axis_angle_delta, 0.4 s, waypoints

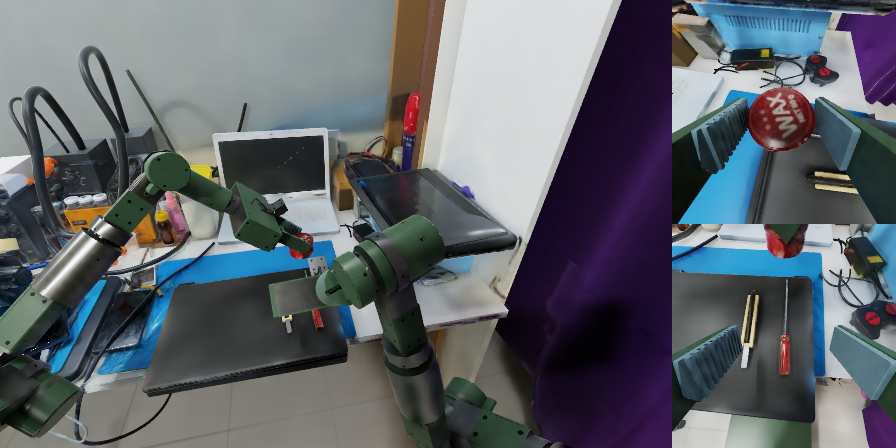R 540 -59 104, 69 4 -73, 7 -100 0, 80. L 690 -44 125, 13 -73 -67, -98 -18 0, 56. Base. Head -12 33. Camera 133 -12 510, 83 -17 -54, -20 -98 -1

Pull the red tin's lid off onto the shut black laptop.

right position: 10.1 -0.3 -1.3; rotation: 0.18 -0.79 0.58 27.5
left gripper: 1.5
base: 0.0 0.0 0.0
